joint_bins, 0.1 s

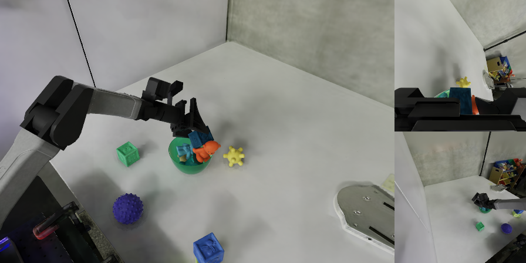R joints 14 155 116 2 36 -31, 632 33 116, 76 -42 -49, 8 -69 72, 74. Camera 175 -423 724, 52 52 -68, 71 -70 0

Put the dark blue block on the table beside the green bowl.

128 128 128 128 128 128 116
